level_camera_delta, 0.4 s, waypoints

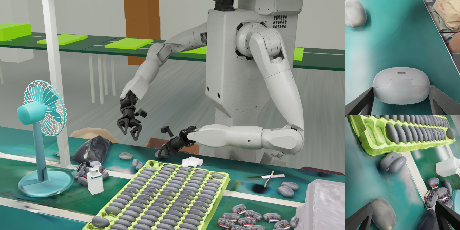R -205 769 1815, 14 56 -81, -61 -60 -52, 76. L -46 855 1806, -67 62 40, 51 -1 86, 65. Camera 890, 0 34 94, 100 0 0

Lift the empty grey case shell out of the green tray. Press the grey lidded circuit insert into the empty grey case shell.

R490519517516529482508 L503506495499500499495
